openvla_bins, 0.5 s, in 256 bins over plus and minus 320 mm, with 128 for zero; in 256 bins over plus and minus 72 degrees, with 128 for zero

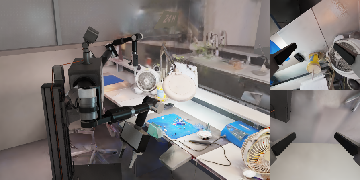R -43 327 1202, -34 94 10, 56 29 -78, 82. L -2 -147 2159, 1 94 35, -7 -35 94, 82. Base. Camera 861, 0 -94 -34

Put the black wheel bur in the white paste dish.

128 128 128 128 128 128 254 128 128 128 128 128 128 253 135 121 130
